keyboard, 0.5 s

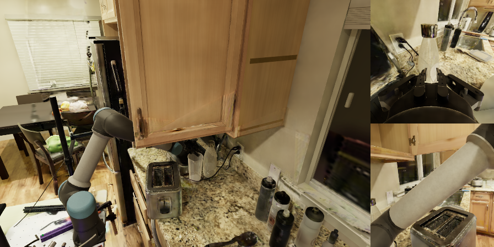R 86 742 1144, 75 47 -46, -49 -6 -87, 26. Camera 919, 0 42 91, 100 0 0

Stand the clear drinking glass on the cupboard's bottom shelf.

> f1 x26
